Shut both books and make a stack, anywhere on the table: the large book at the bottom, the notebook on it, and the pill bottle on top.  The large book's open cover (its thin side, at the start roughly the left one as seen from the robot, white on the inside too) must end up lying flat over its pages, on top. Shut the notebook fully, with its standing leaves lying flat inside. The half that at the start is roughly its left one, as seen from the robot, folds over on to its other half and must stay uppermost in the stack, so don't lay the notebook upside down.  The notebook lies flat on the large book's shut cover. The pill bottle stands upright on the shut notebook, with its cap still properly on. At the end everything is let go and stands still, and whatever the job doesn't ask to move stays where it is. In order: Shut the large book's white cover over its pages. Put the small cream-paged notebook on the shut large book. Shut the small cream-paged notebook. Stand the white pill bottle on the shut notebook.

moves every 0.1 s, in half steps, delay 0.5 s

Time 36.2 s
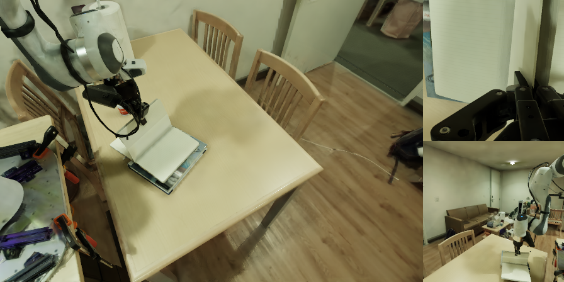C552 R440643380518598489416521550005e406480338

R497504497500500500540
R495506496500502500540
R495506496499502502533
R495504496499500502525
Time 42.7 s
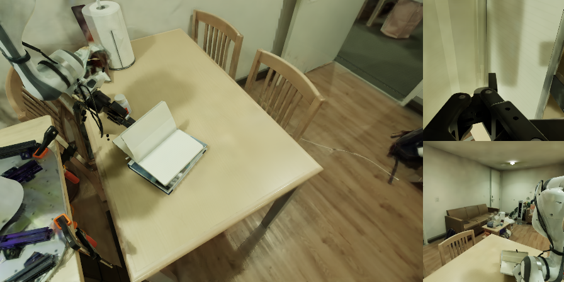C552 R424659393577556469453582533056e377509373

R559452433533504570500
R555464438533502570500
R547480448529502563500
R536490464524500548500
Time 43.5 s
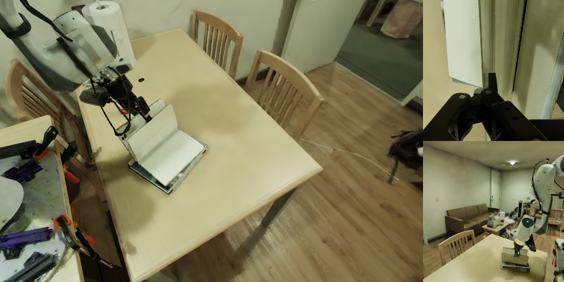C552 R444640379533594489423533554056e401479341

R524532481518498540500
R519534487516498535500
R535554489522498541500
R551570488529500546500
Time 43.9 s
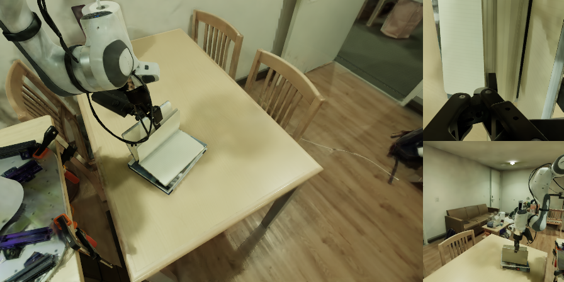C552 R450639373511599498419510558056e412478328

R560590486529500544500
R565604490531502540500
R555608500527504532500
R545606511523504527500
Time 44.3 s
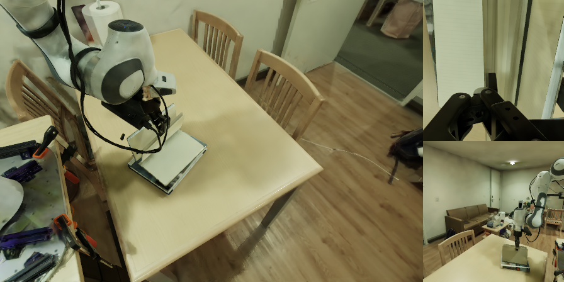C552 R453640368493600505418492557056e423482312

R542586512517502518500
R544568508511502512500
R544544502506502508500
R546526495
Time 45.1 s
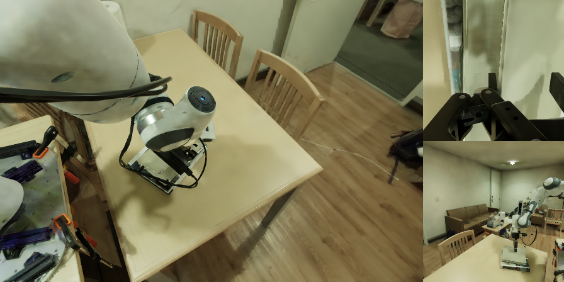C552 R467660359466591523425459552056e443508287

R502516507
R503516505
R503514505
R503512503
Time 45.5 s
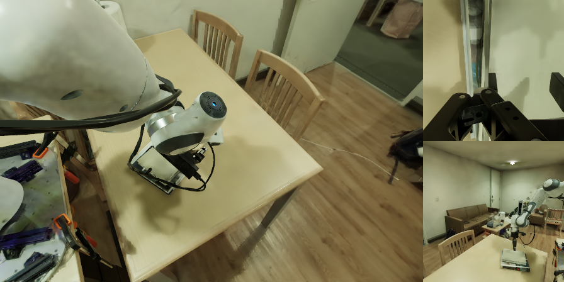C552 R471660358466591524425458552056e444511286

R501508503
hold
hold
hold
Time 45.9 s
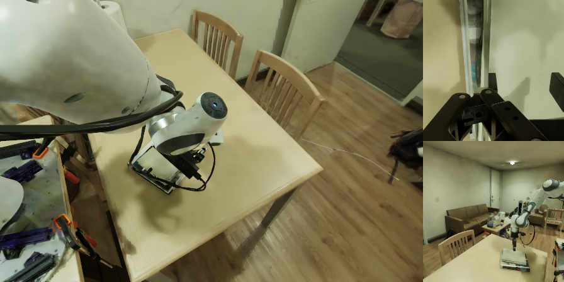C552 R471661358465590524426457552056e445512286

hold
R485484512497498497500
R471466528496498494500
R443442557493496489510
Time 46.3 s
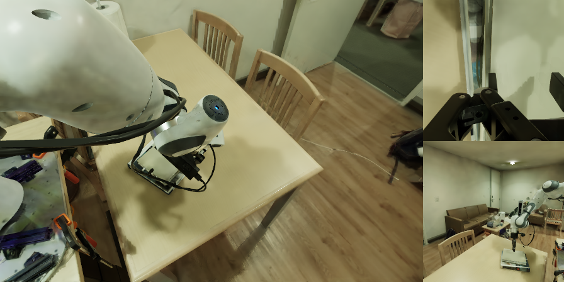C552 R472662359465590525426457552056e445513286

R416418579492496487510
R398410590487496483514
R389408589484496480506
R389420585482498477509
R387432584483498475500
R389450585484498473507
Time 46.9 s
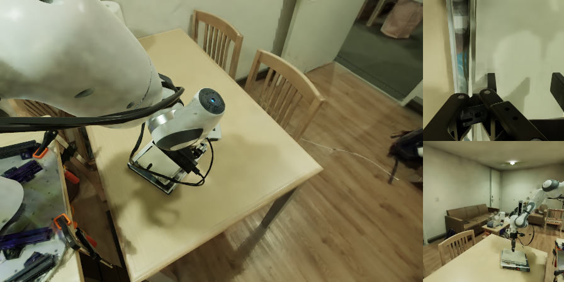C552 R468660365465590524425457550062e445511290

R391464584484498473500
R395472585486498472507
R398476588486498472500
R401478591488496473505
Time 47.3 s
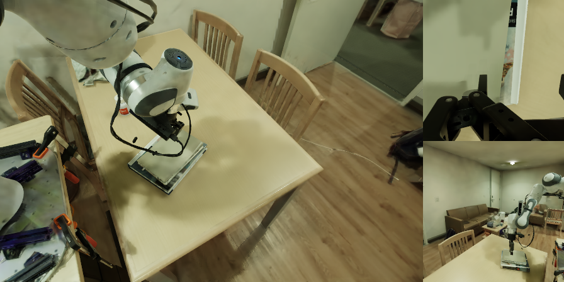C552 R450649385471594518420465549076e438499307

R405478594490496473500
R409480600490498473500
R410486603490498473500
R419496595489498475500
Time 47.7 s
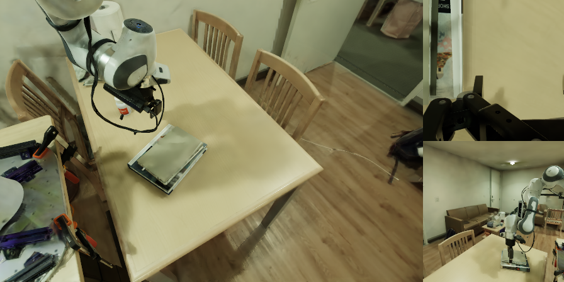C552 R431646402479597511415477548083e428493327

R428506588491498478500
R453510564493500483500
R472518545494500487500
R497520522495502490500
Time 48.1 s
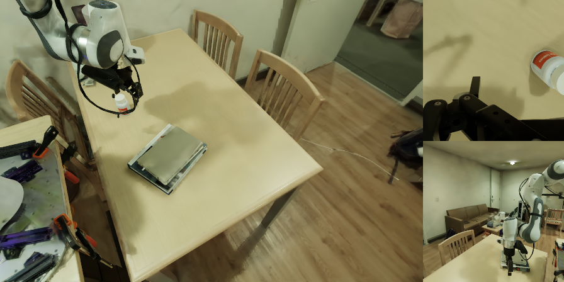C552 R415645416488599506412486546085e415490343

R511520506498504493500
R518516498497504495500
R515512492
R513508494
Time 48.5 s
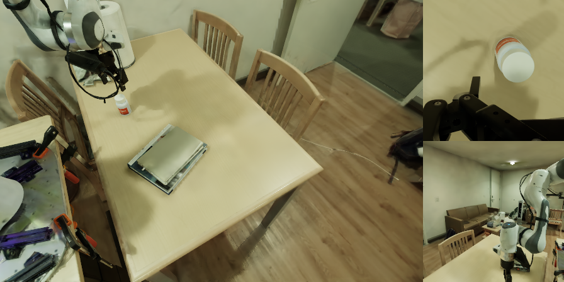C552 R401644430496600501410496543085e403491354

R509506492
R506506494
R504504495
R503502497
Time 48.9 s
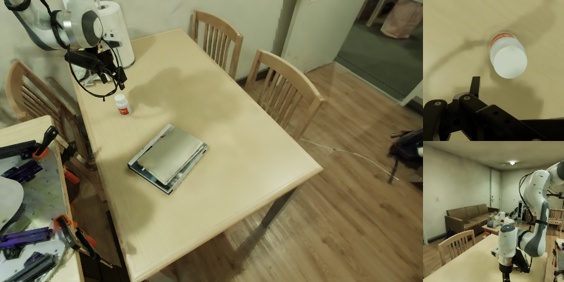C552 R400645432498600500410498543085e401493357

hold
hold
hold
hold
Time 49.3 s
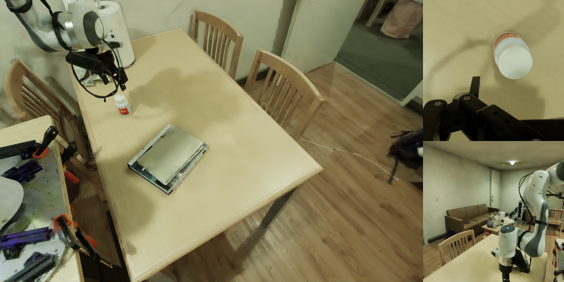C552 R401646432500600500410500544085e401494357

hold
hold
R496524501
R496548499
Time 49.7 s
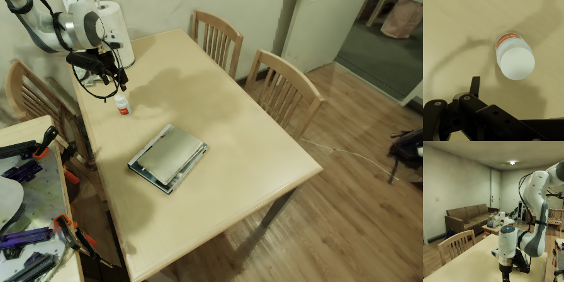C552 R402646431500600499411500545085e402494357

R496578499
R499598504
R497608508504500499494
R497610514504500499494
R497592516504500499492
R499574516
R502546518
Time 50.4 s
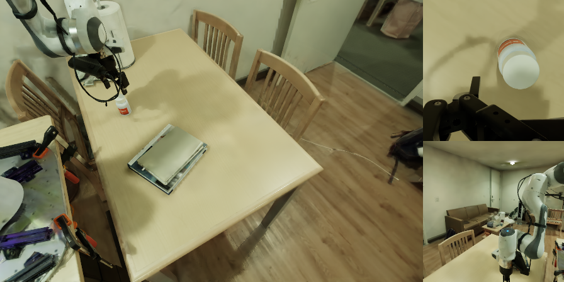C552 R402653430500600498410501544085e403499360

R503522516
R504508514
R502500511
R501500509505500497460
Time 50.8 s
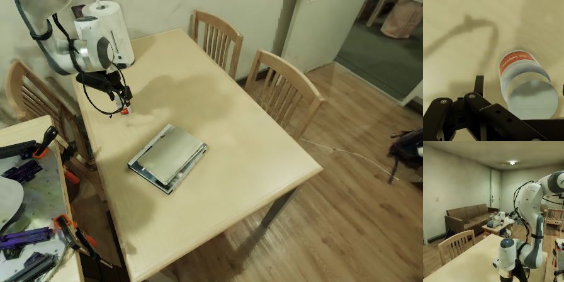C552 R401666429499600498410500545078e404508365

R501500509503500497460
R501502504503500497460
R499500504503500499460
R499500502500500500460
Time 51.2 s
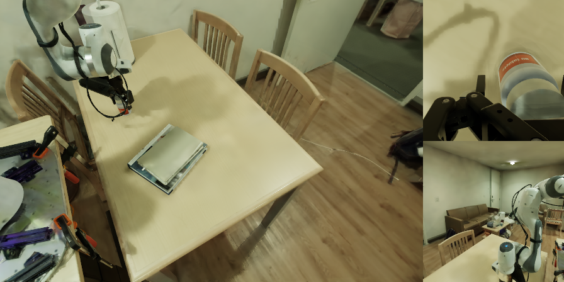C552 R401671430498600498411500545076e404512367

R501500498500500500460
R501500498500500500460
R501500498500500500460
R501476496
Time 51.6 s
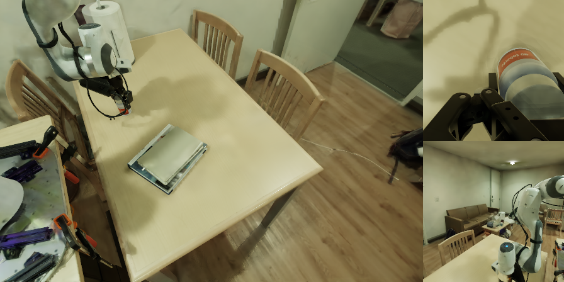C552 R401671431500600500410500545052e403512367

R504450493
R512402483
R520356471
R549354430497506501490
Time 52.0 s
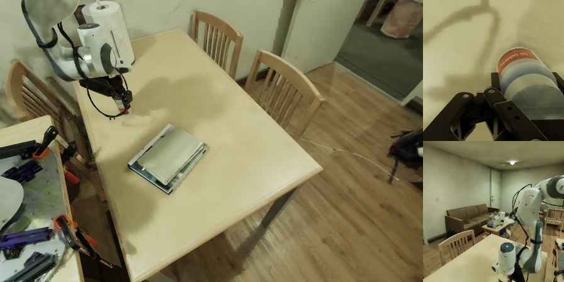C552 R401671431500600500410500544052e402512367

R577370391495508503490
R598410356495510503490
R605444339494510504490
R603466341496512505490
R602476349498512506490
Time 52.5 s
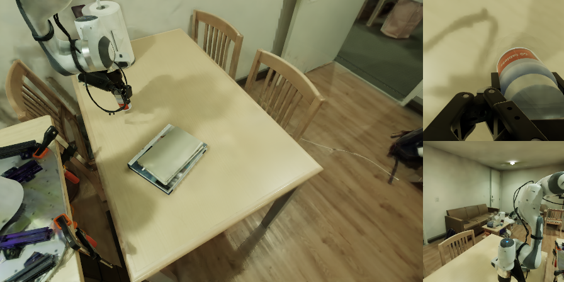C552 R405659433501600503411500546052e404504362

R599478356499512504490
R602476361501510503490
R603474366501510503490
R603474366501510503490
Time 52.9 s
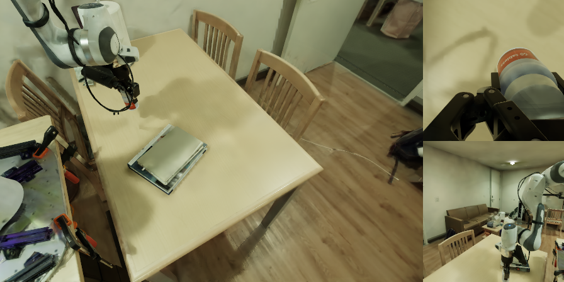C552 R420651416502600501415501552052e408493352

R602474368501510503490
R601476370501512503490
R580494396501508503490
R559512421501506503490
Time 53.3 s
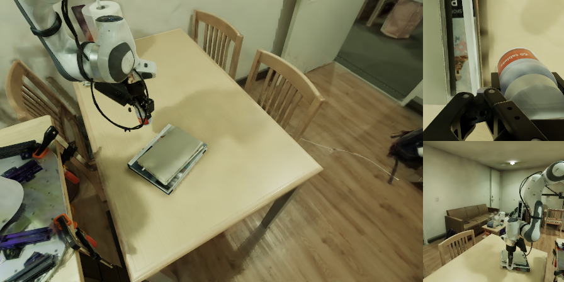C552 R437651395501600499420501559052e416490342

R525522458
R503530486
R493530502503496503490
R496528505503494503490
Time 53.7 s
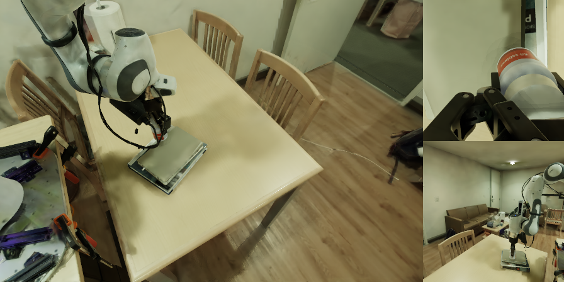C552 R455650376500600499425501566052e422488331

R503522505502494501490
R504520506
R507512504
R504508506
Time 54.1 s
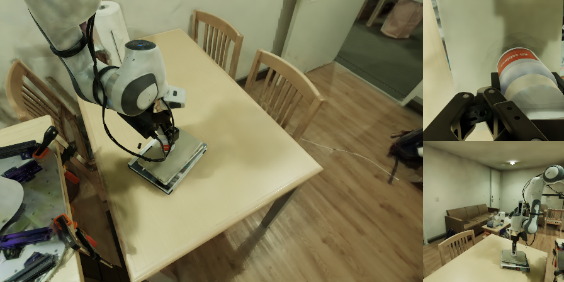C552 R460653367500600499427501569052e426490328

R505504504
R505502504
R505502504
R505502504
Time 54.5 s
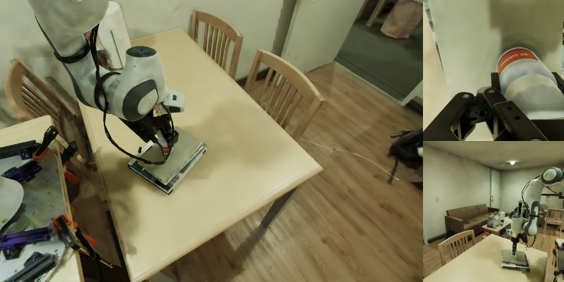C552 R460656368500600500427500568052e427492329

R503502503
hold
hold
hold
hold
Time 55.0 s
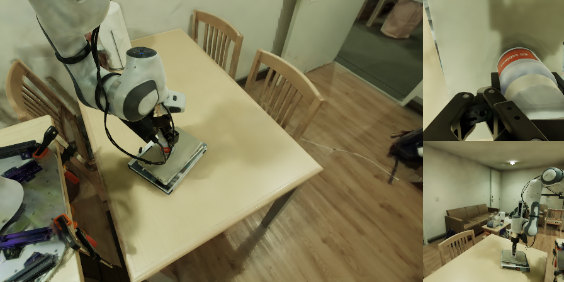C552 R460656368500600500426500567052e427493330

hold
R499502502500500500537
R499502502500500500537
R499500502500500500537
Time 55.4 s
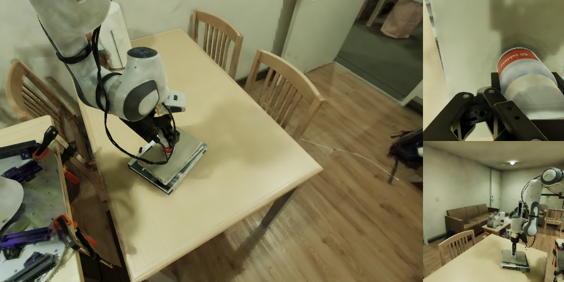C552 R460656368500600500425500567052e427493330

R500500500500500500529
R499474497500502500521
R499450497500502500513
R499410497
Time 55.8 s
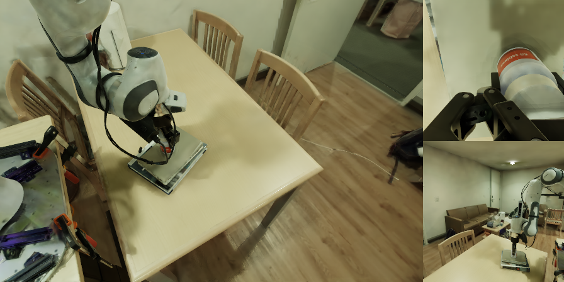C552 R460657368500600500425500566055e427493330

R496372492
R493354483
R488348473
R484372465494498500500
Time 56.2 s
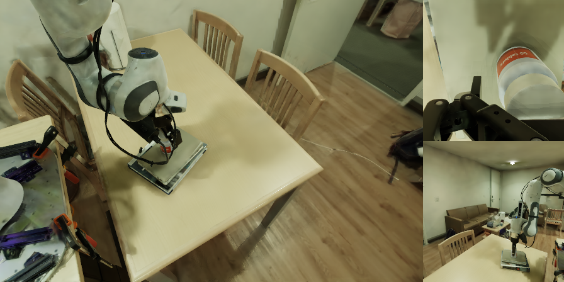C552 R461657369500600501426500567088e427492329

R481400464494498500500
R478436465493498502500
R479462468493498502500
R482478471495500503500
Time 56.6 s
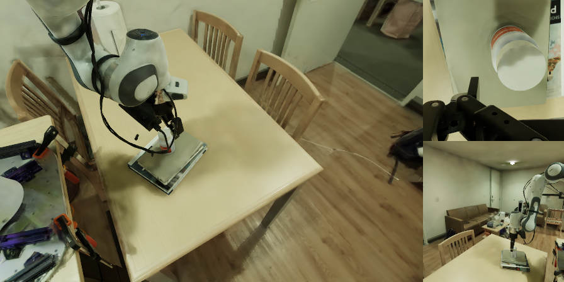C552 R463642373500600503426498567088e422484323

R486484474
R487484475
R489484475
R493484478
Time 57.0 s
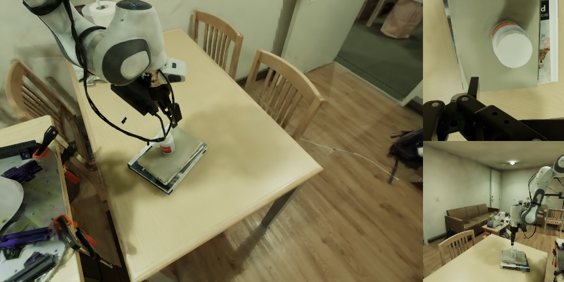C552 R462632372500600502426499567088e415476318

R494486485
R496488492
R499494497
hold
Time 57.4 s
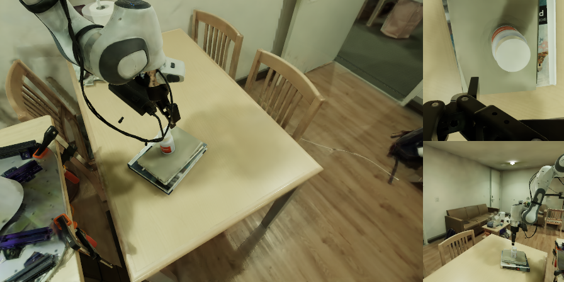C552 R461631371499600502426498567088e414476318

hold
R501504503
R501504503
R501504503
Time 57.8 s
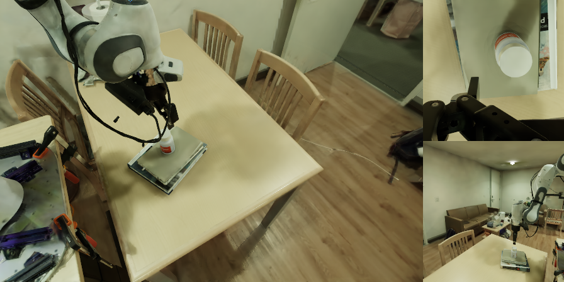C552 R460629368500600500426500567088e412474316

R501504503
R501504503
R501504503
R501504503
R501504503
R501504503
R501504503
R501504503
R503504503
R503502503
R505502504
R505500504
R503500503
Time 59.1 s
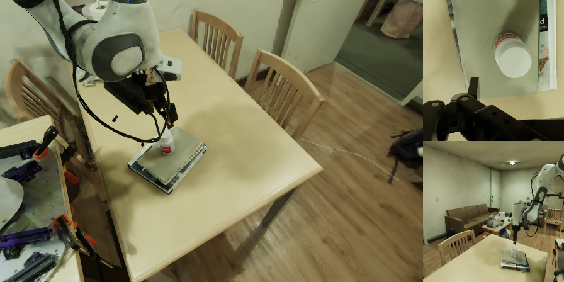C552 R460629368499600500426500567088e412473316

hold
hold
hold
hold
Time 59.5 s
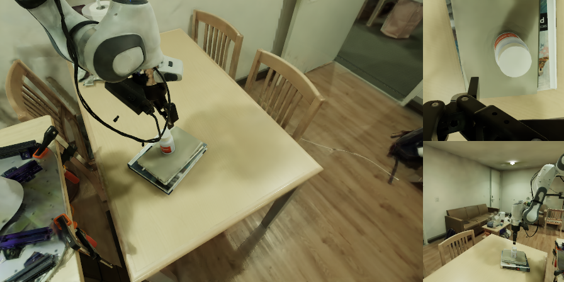C552 R460629368499600500426499567088e412474316

done
